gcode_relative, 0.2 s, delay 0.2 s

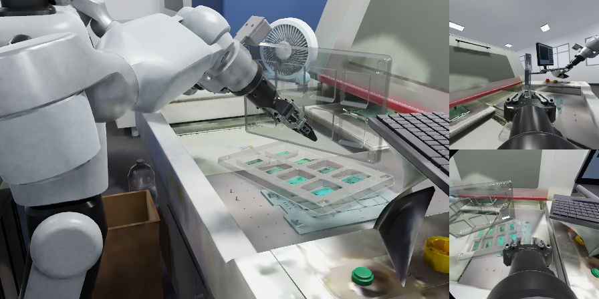R 472 -252 270, 74 7 -67, 9 -100 0, 39. L 524 160 262, 56 -83 -1, -82 -56 -11, 20. Camera 67 -944 555, 30 88 -37, 95 -33 -1

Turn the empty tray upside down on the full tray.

T1 G91 G1 X0.0 Y0.0 Z0.0 A0.0 B0.0 C0.0 S40.2
T2 G91 G1 X-0.4 Y-1.4 Z-0.9 A4.5 B-6.9 C-0.2 S0.0
